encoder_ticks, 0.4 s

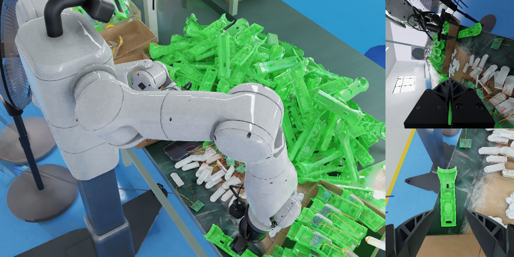R joints 33 -38 -104 -100 23 -20 16, 240 -386 70, -8 25 -97, 95 32 0, 59. L joints 97 -74 -60 -119 63 -25 -48, 319 -107 191, 33 -82 -47, -35 35 -87, 0. Camera -205 -829 1141, 37 59 -71, 85 -53 0
2424,1612,864,905,2310,1825,2230,59,3153,1206,1368,698,2760,1769,1507,0

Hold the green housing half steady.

2430,1609,847,906,2304,1816,2221,60,3153,1206,1368,698,2760,1769,1507,0
